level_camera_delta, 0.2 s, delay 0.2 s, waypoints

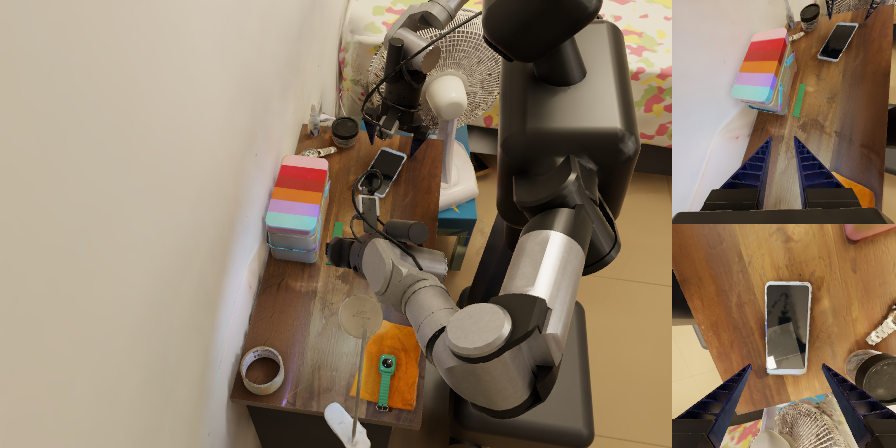R 137 1146 1043, -10 97 -22, -90 0 43, 103. L 11 1018 654, -31 72 62, 94 31 12, 33. Camera 1194, 0 82 58, 100 0 0

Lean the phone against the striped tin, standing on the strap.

R500500501500500500500 L500500500500500500501
